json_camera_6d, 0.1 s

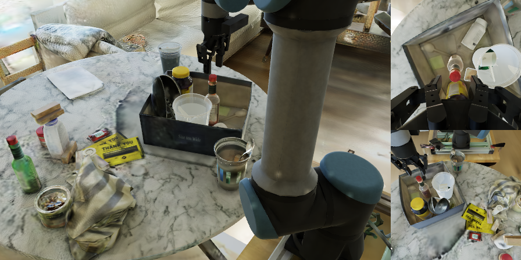R 53 -191 1039, 0 78 62, -62 49 -62, 50. Camera 715, 0 -78 -62
{"arm": {"position": [0.053, -0.191, 1.039], "rotation": [0.788, 0.382, -0.482, -0.616, 0.493, -0.615], "gripper": 0.050}}

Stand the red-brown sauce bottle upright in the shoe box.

{"done": true}
